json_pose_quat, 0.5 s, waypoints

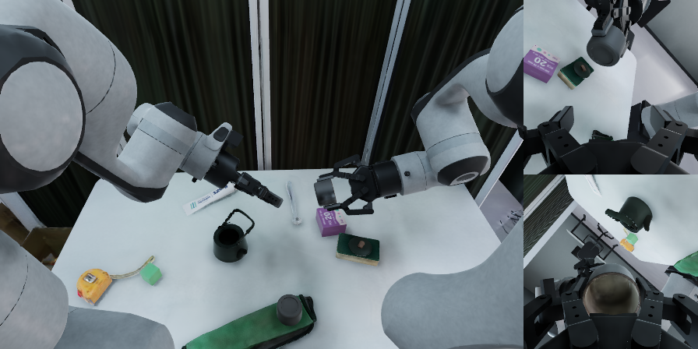R 396 -120 217, -6 97 -25, -73 -22 -65, 54. L 359 1 233, -20 -83 -52, -73 -23 64, 85. Camera -152 0 781, 73 4 -68, 2 -100 -3
{"right": {"position": [0.396, -0.120, 0.217], "rotation": [0.550, -0.733, 0.299, 0.267], "gripper": 0.054}, "left": {"position": [0.359, 0.001, 0.233], "rotation": [0.474, 0.775, -0.402, 0.114], "gripper": 0.085}}

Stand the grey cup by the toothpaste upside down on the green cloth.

{"right": {"position": [0.398, -0.092, 0.244], "rotation": [0.646, -0.659, 0.257, 0.285], "gripper": 0.014}, "left": {"position": [0.398, -0.043, 0.242], "rotation": [0.576, 0.705, -0.388, 0.143]}}
